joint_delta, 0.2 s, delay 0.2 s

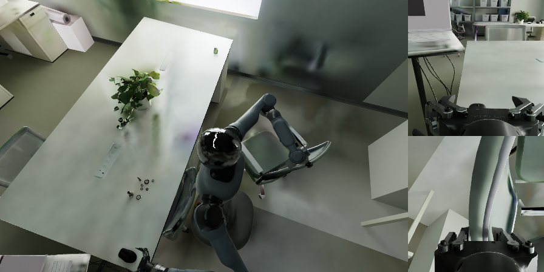R joints -150 28 -44 110 43 -9 75, -552 -362 198, -54 -36 -76, 62 -78 -7, 38. L joints 117 -52 -65 -109 -48 -2 17, 367 493 125, 94 -5 -34, -5 -100 0, 101. Camera -28 362 1448, 15 -49 -86, -96 -29 0

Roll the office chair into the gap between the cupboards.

R500498501484497506493497 L500500500500500500500499
